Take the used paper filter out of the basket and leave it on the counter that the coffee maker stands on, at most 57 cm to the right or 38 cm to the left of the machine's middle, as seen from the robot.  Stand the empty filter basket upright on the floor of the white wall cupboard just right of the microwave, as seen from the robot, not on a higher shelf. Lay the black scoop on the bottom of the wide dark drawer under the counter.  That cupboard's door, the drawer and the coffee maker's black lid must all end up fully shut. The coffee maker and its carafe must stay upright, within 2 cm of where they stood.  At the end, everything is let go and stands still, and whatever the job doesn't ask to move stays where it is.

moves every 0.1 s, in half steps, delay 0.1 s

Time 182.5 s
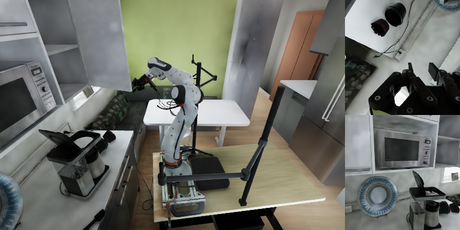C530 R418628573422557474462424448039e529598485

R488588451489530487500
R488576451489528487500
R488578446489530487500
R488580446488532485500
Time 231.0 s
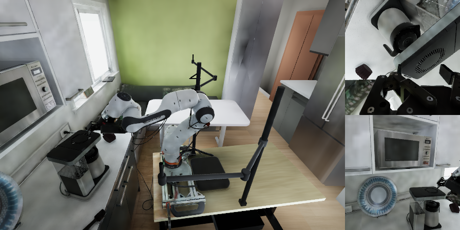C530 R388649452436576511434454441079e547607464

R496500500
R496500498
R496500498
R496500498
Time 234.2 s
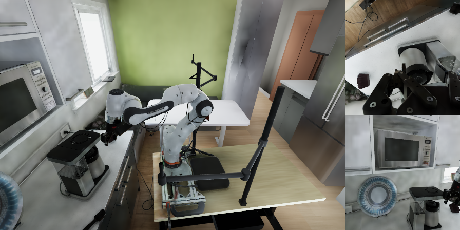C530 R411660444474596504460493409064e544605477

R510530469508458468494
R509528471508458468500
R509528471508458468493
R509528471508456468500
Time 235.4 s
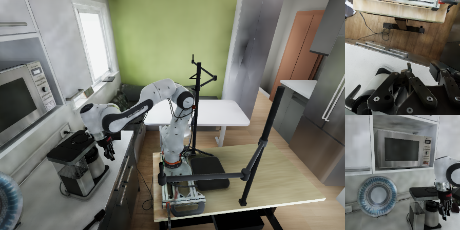C530 R418675430516598512529506405043e514594475

R502546488517454480494
R500552496524452485500
R498562504527452492494
R497570510530450498500
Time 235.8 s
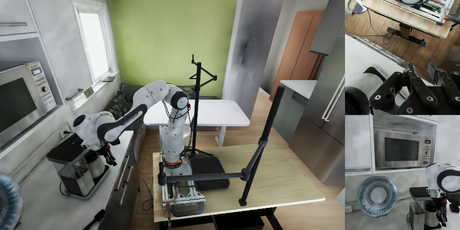C530 R420683426524595521551506414037e505594472

R495578518531452505500
R492590523531452514500
R489596530529454522500
R490600536526456527500
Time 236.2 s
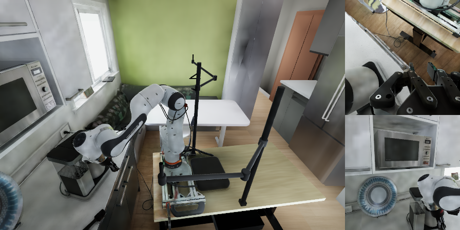C530 R420694427518590540570517431034e499594468

R492574532519468524500
R491572534519472528500
R488572536518472534500
R489562530515478533500
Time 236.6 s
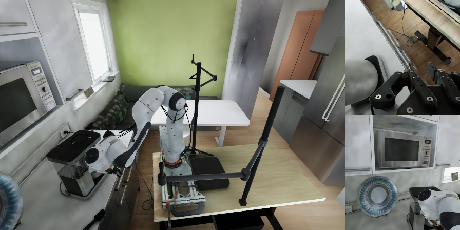C530 R420706431503586551579529447034e499594467

R493570530515476535500
R491574534515476540500
R492564528513480536500
R496572529513478536500
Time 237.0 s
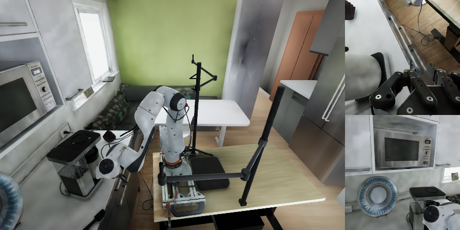C530 R418716435485580558580544460034e499594466

R493576530513476539500
R492564523510480532500
R497574523510478532500
R494580524509476534500
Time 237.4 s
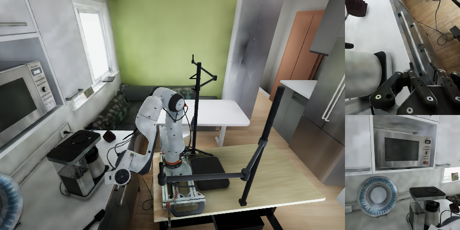C530 R418726440468571562576559473034e496595463

R494568520507478531500
R498580521507478531500
R498586521508476531500
R497572519506480528500
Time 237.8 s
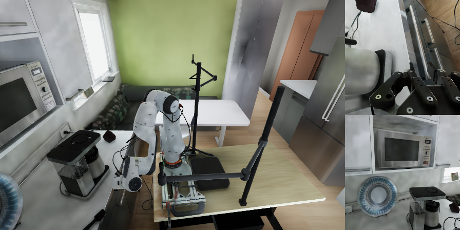C530 R416735444451561563569571486034e487597458

R499572520505482525500
R495566518506482523500
R493560514504484522500
R493556512503486520500
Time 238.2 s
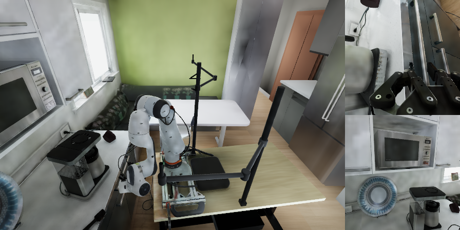C530 R415745448440551561562578495034e476602452

R495542504501488514500
R491534500499492511500
R488528498495494509500
R486522497495494506500
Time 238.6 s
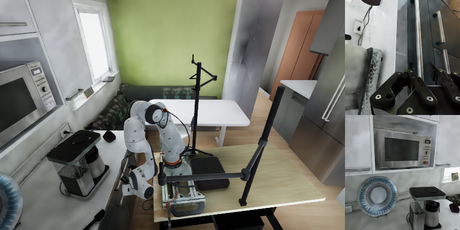C530 R415752451435547561558581500034e467607448

R487520500495494506500
R490520502495496506500
R490520502495496506500
R492520503495496506500
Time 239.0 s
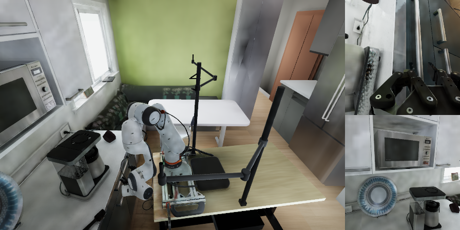C530 R413754451435546560558581500034e464609447

R494518499495494506500
R496512498495494506500
R497508496495496504500
R498504495495496504500
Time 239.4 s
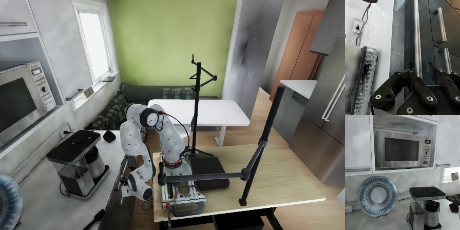C530 R412756452435546560558582500034e462611446

R498502495495496506500
R500502496495496504500
R502502496495496504500
hold
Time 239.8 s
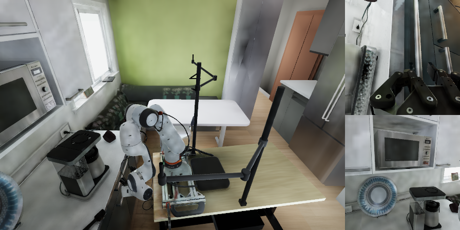C530 R412757451434546559557582500034e462611446

R504500500
R504498502
R504496502
R502496501
